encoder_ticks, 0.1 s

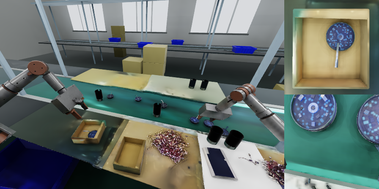R joints -49 41 72 -97 51 95 39, 721 -423 76, 43 7 -90, -14 -98 -14, 71. L joints -147 -50 127 -94 -82 99 40, 654 341 188, -1 -42 -91, -100 5 -1, 71. Torso joints 407. Base. Camera 146 0 618, 85 0 -52, 0 -100 0
1486,2517,2869,948,2627,3131,2495,71,379,1480,3491,980,1114,3175,2499,71,407,0,0,2048

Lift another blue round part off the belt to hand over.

1418,2445,2898,926,2575,3164,2579,72,379,1480,3492,980,1114,3175,2499,72,407,0,0,2046
